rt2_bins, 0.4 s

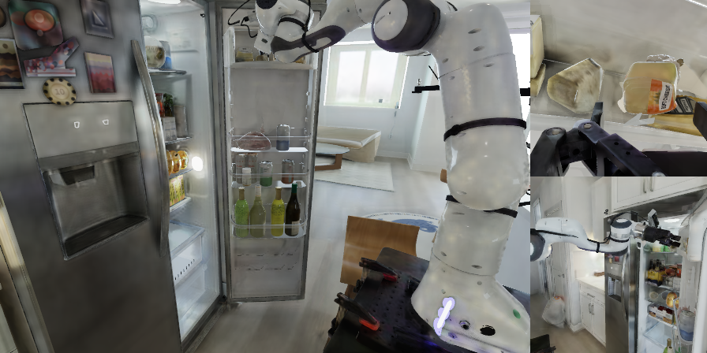R 733 -372 1514, 45 -85 -27, -80 -52 31, 83. Camera 73 629 1342, 55 -78 -30, -81 -58 2

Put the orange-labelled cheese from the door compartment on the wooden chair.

0 133 116 125 128 129 127 14
